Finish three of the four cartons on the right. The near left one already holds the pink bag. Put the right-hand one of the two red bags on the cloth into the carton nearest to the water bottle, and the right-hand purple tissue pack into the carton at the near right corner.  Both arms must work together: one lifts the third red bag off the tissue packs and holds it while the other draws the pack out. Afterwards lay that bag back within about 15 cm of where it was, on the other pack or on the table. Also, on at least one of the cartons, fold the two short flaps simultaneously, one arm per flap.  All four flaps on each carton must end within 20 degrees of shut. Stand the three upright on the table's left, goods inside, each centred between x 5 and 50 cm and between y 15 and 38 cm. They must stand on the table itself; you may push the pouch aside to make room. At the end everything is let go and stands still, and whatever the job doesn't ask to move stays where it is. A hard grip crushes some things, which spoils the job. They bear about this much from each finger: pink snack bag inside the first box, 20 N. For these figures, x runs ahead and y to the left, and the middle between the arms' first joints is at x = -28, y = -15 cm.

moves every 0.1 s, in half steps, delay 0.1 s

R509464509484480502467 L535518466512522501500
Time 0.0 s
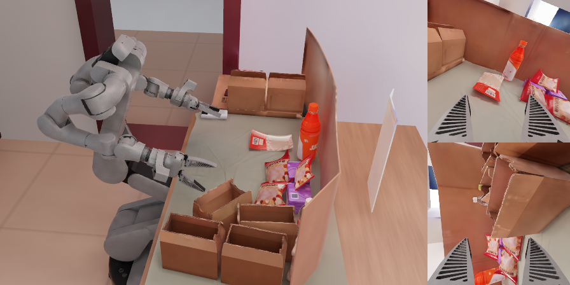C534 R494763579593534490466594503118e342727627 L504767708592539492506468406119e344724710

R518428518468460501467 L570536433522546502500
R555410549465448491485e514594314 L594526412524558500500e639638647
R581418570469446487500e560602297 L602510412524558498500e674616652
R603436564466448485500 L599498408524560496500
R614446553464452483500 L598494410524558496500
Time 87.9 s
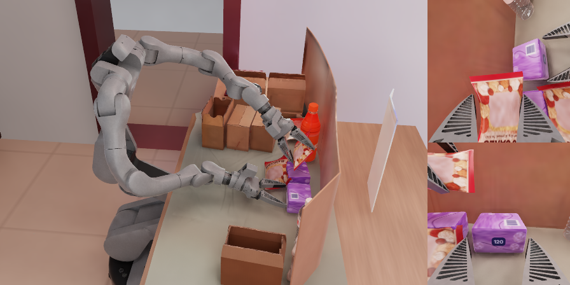C534 R574802598595528490490499401118e417760570 L592769624566568467431572508096e493694720

R528508499
R528508499
R516504500502498500460
R504502502502498500460
R500502498502500500460e495504507
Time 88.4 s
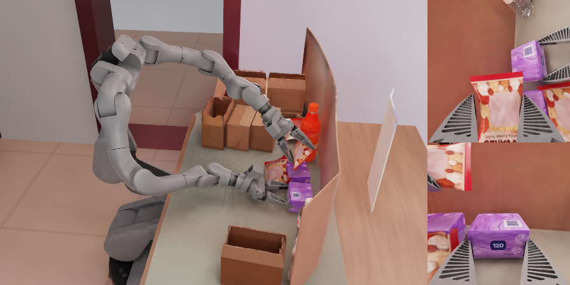C534 R579804598596528491491499400109e421760572 L592769624566568467431572508096e493694720

R500502498502500500460e495504509
R498504496500502500460
R485486493
R473464493
R448450481
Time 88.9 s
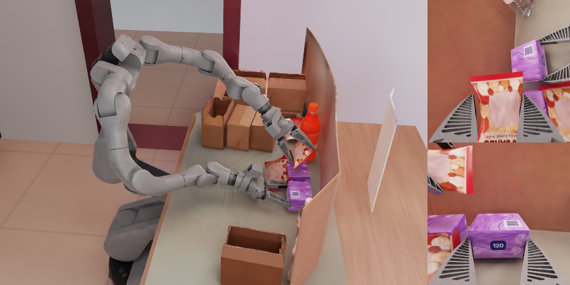C534 R578801598596527491491499400109e419760571 L592769624566568467431572508096e493694720

R425448469
R431464473
R452484481
R466490483
R474490484
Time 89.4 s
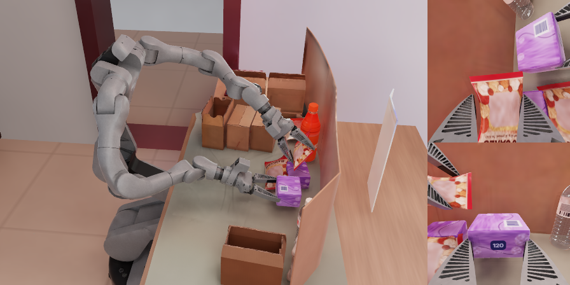C534 R564791594596527491491500400109e408757561 L592769624566568467431572508096e493694720

R481490488e472502501
R485492489e475504507
R484498498
R488496497
R491492493
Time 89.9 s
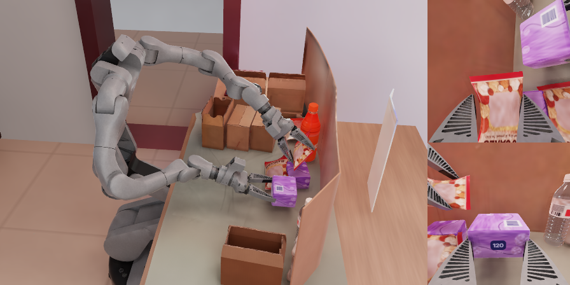C534 R560789592596528491490500400109e404756559 L592769624566568467431572508096e493694720

R493492491
R493492491
R493494491e483504510
R495496492e485506512
R496502500
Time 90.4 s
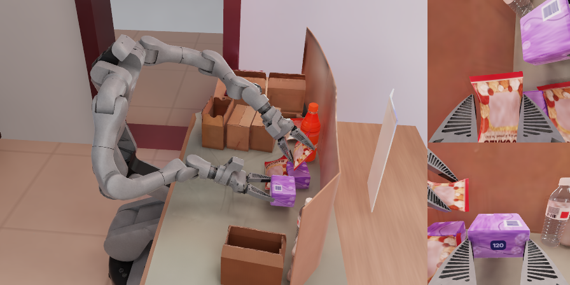C534 R558788590596527490490500400109e402756558 L592769624566568467431572508096e493694720

hold
R502496498
R502496498
R502496498
hold
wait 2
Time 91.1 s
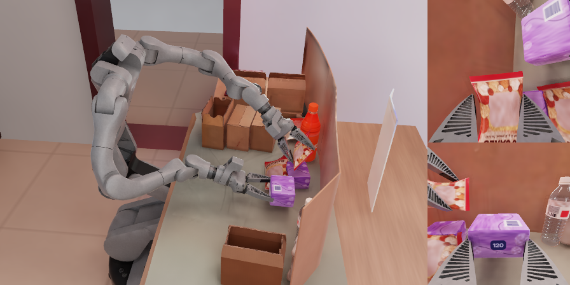C534 R558788591596528490490500400109e401756559 L592769624566568467431572508096e493695720

L500526498
L498550498
L496564498
L498564498
L498552498
L498540498
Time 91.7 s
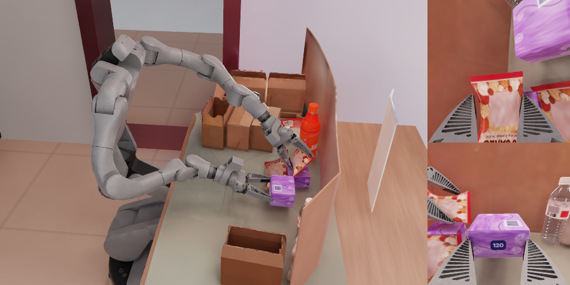C534 R558788590596527490490500400109e401756559 L592780624566568467430571507096e493700719

L500522498500500498516
Re493504509 L500508498500500498516
Re493504509 L500502498500500500509
R496504502
hold
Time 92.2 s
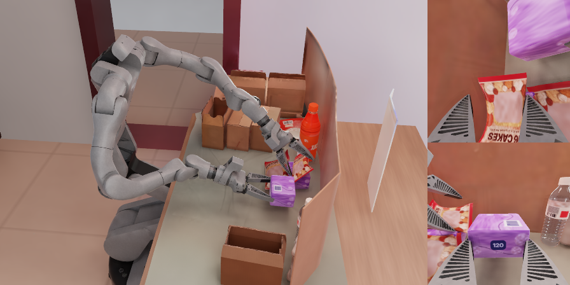C534 R558788590596527490490500401109e400757560 L592784623566568467430571507109e492703719

hold
L486488505
L473476513
L470458523
L468446525
R482456504482484502490 L463432532498496500495
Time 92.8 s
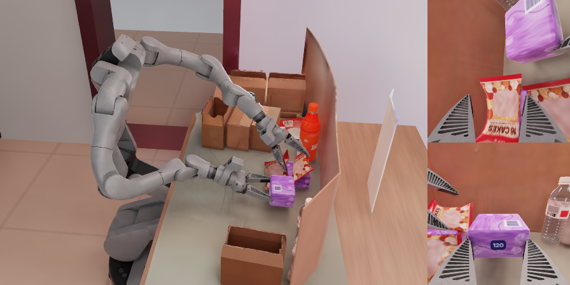C534 R558788590596528490490500400108e400755559 L586779625566568467430571507109e491702725

R465412508466468501490 L456424539494494503495
R458402524458464502490e493428408 L461446576475480511493
R458412540456466504490e509432429 L471472611457468516493
R464422562456466504490 L468518640456462522493
R471426575456466502490 L460538643458464526493
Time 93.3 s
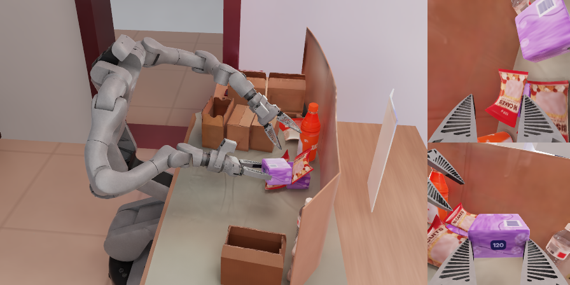C534 R550766597596529507516470406108e401743543 L579760641568563462428566479098e482704744

R480424584458466498490 L456542639463468528493
R483430594459464496490 L451540635467470527493
R488434598461462494490 L444534628472474525493e395540561
R492436597463460492490 L440532625476476524493e397528552
R492440599463460492490 L431534617480480526493
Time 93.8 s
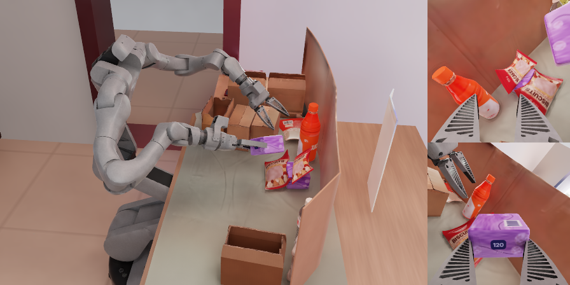C534 R544752621590535528544440433108e417734537 L571759676568562460430538440083e455717765

R492444601465460491490e599470508 L431526617484482524493
R490442605467458491490 L427520614488486519493
R490444605467458491490 L423518610490488519493
R490444605467460491490 L420518604492490517493
R489444608467458491490 L420516606494492517493e400462528
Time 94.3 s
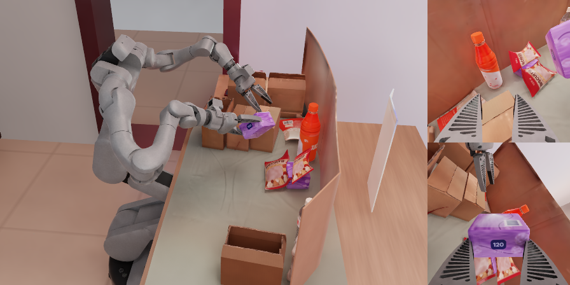C534 R538745649575546548561424476108e440724540 L557756707565565461436520426068e430715776

R485446608467458491490 L418516603495494515493e400460524
R483446608467458491490 L418516603497496514493
R475450611465458493490 L416520603495496513493
R471452611465460495490 L418514607495494511493
R465456612465460495490 L416516607493492511493
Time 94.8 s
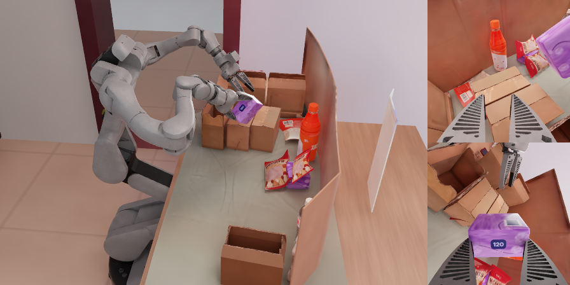C534 R530738677556562556560424524107e466702553 L538753735562568461439512422053e406709780

R461462610463460496490 L418514605493492509493
R452468605461462496490 L418516605489490509493
R446474604461462496490 L416520605485486510493
R438484601460462498490 L450516563491490507493e455476494
R431492595458462498490 L482512520496496504493e480470502
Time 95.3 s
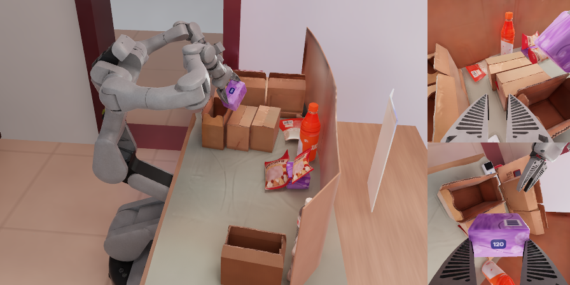C534 R518732703538579548545439565107e481677580 L519754761562568461445502416038e388708778

R433502579464466498490 L496508498500500502493
R438512560470470497490 L500502498500500500493
R454514539478480498490e481452570 L500498496498502500493
R469510527484486500490e479454550 L500498496498500500493e496480502
R489498515492492499490 L500498496500500500493e496480502
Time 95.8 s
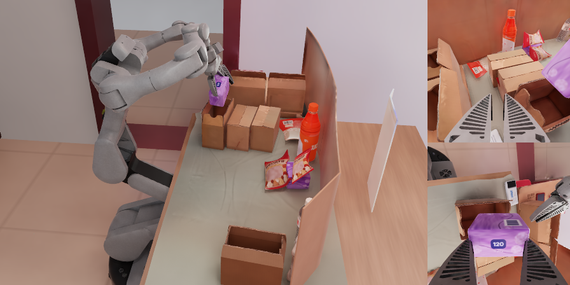C534 R503734720528590533525460588107e480663605 L518755762561569461446501416023e386704778

R498498504 L498504500502500502493
R502502496 L502500500500500500493
R502504496 L500500502500500500494
R502504496 L500500500500500500495
R502502496 L500500500500500500495
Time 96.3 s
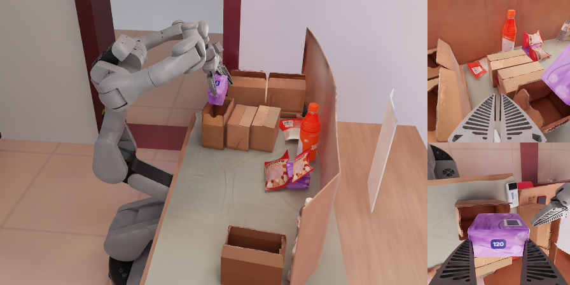C534 R502734721528591532523461589107e478660608 L518756762561569461446500416008e385702778

L502498500500500500495
hold
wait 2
L500500500500500500507
R500524502502502498490
R502548504
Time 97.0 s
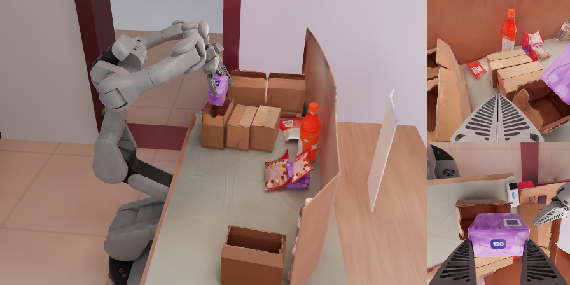C534 R502735721528591532523461589107e479660608 L518756762561569461446500416000e385702778

R500558504
R500556504
R498558504e505520506
R500558504e503522506
R499556508
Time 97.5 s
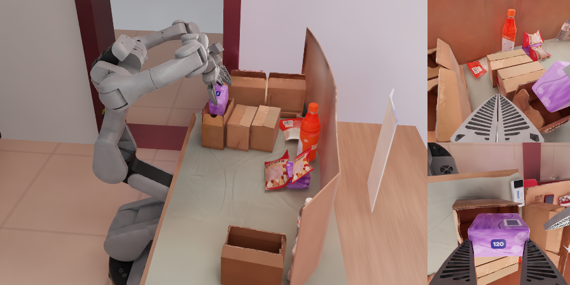C534 R503749721529590532523461589107e480665609 L518756762561569461446500416000e385702778

R501556514
R506556518
R508556517
R506556516
R506554516
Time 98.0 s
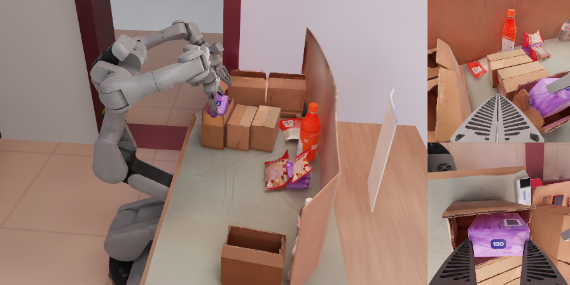C534 R504763723529590532523461589106e481673612 L518756762561569461446500416000e385702778

R503552514
R501550510e501548508
R501548506e502548504
R498552502
R500548504
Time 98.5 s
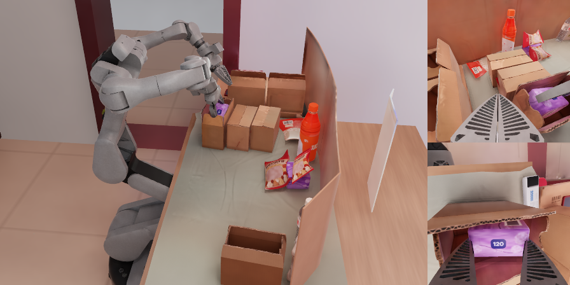C534 R505776724529590532523461589106e481682614 L518756762561569461446500416000e385702778

R500548504
R500528504502502500515
R499508506502502500515
R501500506502500498513
R501498506
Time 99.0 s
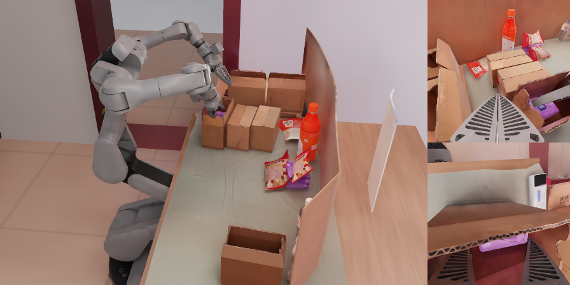C534 R505784724529590532524461589117e481687614 L518756762561569461446500416000e385702778

R500498504
hold
Re500512500
R498466502e502494496
R496430502
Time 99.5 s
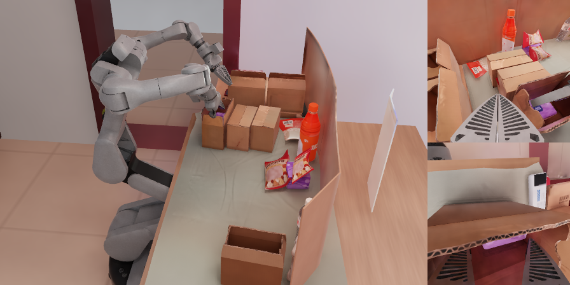C534 R505783725529590532523461589118e481686614 L518756762561569461446500416000e385702778

R502412498500500500460
R499410492500500500460
R496408484500500500477
R494406479
R499442486
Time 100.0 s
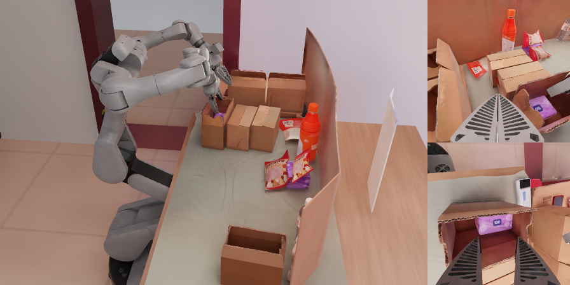C534 R503762723529590533524460589074e481677611 L518756762561569461446500416000e385702778

R503480494
R498496498
R498496498
R498496498
R498496498
R498496500
hold
